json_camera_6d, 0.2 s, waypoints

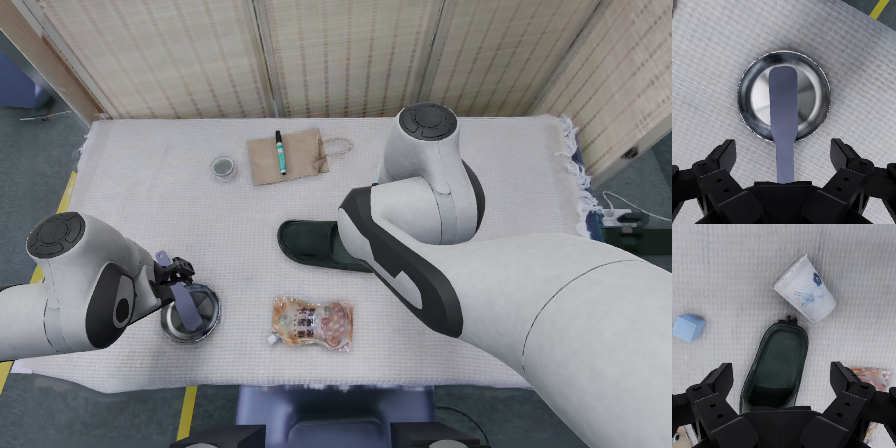R 111 1 748, 0 38 92, 5 92 -38, 85. L -348 139 766, 0 39 92, -86 47 -19, 85. Camera 880, 0 -38 -92
{"right": {"position": [0.111, 0.001, 0.748], "rotation": [0.998, -0.052, 0.017, 0.055, 0.922, -0.384], "gripper": 0.085}, "left": {"position": [-0.348, 0.139, 0.766], "rotation": [0.507, 0.793, -0.336, -0.862, 0.469, -0.194], "gripper": 0.085}}

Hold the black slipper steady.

{"right": {"position": [0.111, 0.001, 0.748], "rotation": [0.998, -0.052, 0.018, 0.055, 0.921, -0.385], "gripper": 0.085}, "left": {"position": [-0.346, 0.139, 0.749], "rotation": [0.516, 0.792, -0.327, -0.857, 0.478, -0.194], "gripper": 0.085}}
